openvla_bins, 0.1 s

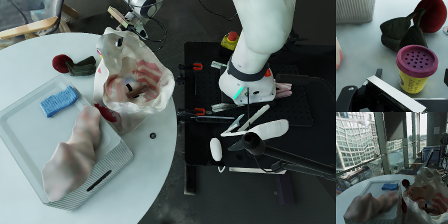R -286 -262 975, -70 71 10, -65 -68 34, 88. Camera 777, 0 -45 -89

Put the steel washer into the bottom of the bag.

128 127 126 128 128 128 254
